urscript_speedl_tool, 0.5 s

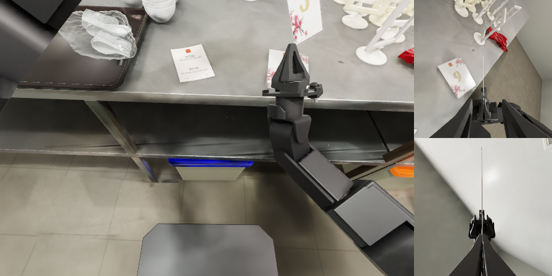R 177 232 342, -9 -72 69, -48 64 60, 1. L 100 87 427, 85 53 8, 46 -65 -61, 36. Base. Camera 366, 2 87 50, 100 -2 0

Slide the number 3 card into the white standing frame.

speedl(in_tool([0.000, 0.000, 0.000, 0.00, 0.00, 0.00]), a=5) # right
rq_move(255) # right
speedl(in_tool([-0.002, 0.001, 0.053, -0.02, -0.01, -0.01]), a=5) # left
rq_move(177) # left
set_base([0.000, 0.000, 0.000])
